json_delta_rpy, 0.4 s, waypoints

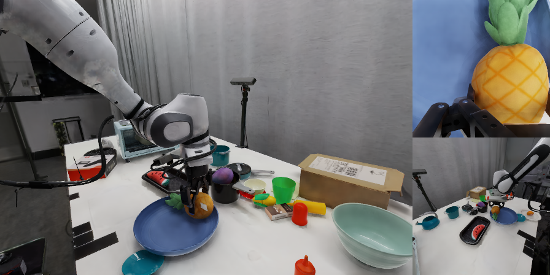R 625 15 47, 0 0 -100, 91 42 0, 72. Camera 353 -469 440, 52 80 -29, 83 -56 -5

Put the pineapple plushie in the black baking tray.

{"arm": {"position": {"x": -2.5, "y": 9.9, "z": 56.1}, "rotation": {"roll": 0.0, "pitch": 0.0, "yaw": -1.0}, "grip": 0.37}}
